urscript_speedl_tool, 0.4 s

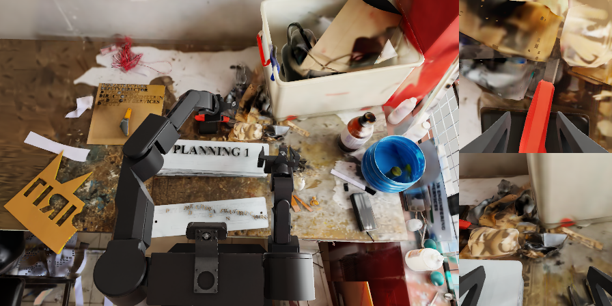R 188 1109 450, 0 38 93, 100 2 -1, 99. L -22 1163 628, 34 91 23, 1 24 -97, 46. Camera 1234, 1 93 37, 100 -1 0

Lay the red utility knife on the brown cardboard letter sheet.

speedl(in_tool([0.000, 0.000, 0.000, 0.00, 0.00, 0.00]), a=5) # right
rq_move(2) # right
speedl(in_tool([-0.008, 0.014, 0.047, -0.03, 0.05, 0.11]), a=5) # left
rq_move(141) # left
